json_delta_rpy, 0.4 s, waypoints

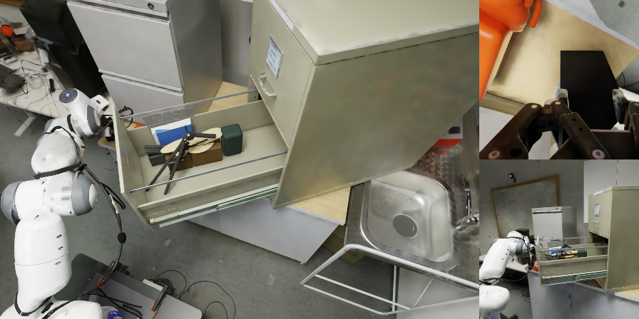R 695 451 60, 30 14 -94, -47 88 -2, 50. Camera 149 -455 1115, 52 21 -83, 40 -92 2

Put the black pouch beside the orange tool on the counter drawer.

{"arm": {"position": {"x": -1.2, "y": -0.8, "z": -3.0}, "rotation": {"roll": -0.2, "pitch": 0.1, "yaw": 0.0}, "grip": 0.86}}
